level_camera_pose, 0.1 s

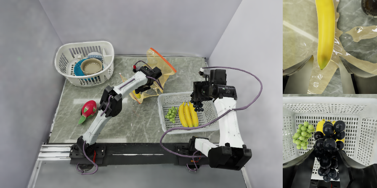R 320 737 424, -11 83 55, 99 5 11, 40. L -1 873 550, -35 84 41, 87 12 49, 49. Camera 962, 1 86 51, 100 -1 0
R580684356489583555599505511040 L500718387465584541587512549049

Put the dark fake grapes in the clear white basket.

R589689352493585552599501512000 L500716390466583544587510548049
